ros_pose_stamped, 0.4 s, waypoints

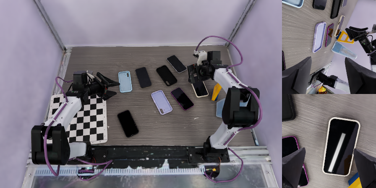R 418 -295 89, 57 20 -80, 31 -95 -1, 88. L 315 161 164, 56 -64 -52, 39 -35 85, 60. Camera -162 16 953, 48 1 -87, -1 -100 -2
right_pose: {position: {x: 0.4177, y: -0.2955, z: 0.0889}, orientation: {x: -0.936, y: -0.149, z: -0.314, w: 0.056}}
right_gripper: {position: 0.0885}
left_pose: {position: {x: 0.3146, y: 0.1605, z: 0.1636}, orientation: {x: 0.806, y: 0.331, z: 0.160, w: 0.463}}
left_gripper: {position: 0.0595}

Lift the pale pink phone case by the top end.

right_pose: {position: {x: 0.4268, y: -0.3215, z: 0.0646}, orientation: {x: -0.970, y: -0.098, z: -0.219, w: 0.024}}
right_gripper: {position: 0.0893}
left_pose: {position: {x: 0.3149, y: 0.1605, z: 0.1639}, orientation: {x: 0.806, y: 0.331, z: 0.160, w: 0.463}}
left_gripper: {position: 0.0596}
